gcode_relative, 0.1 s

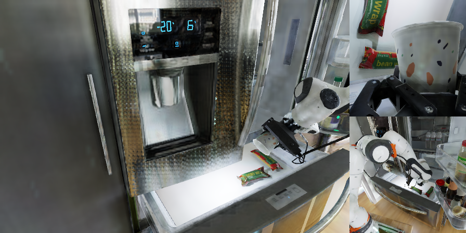R 563 -306 -22, 55 -24 -80, 83 -1 56, 75. Camera 270 553 500, 66 -62 -43, -69 -72 -3

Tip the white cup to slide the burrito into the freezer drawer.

G91 G1 X0.0 Y0.0 Z0.0 A0.0 B0.0 C0.0 S75.0
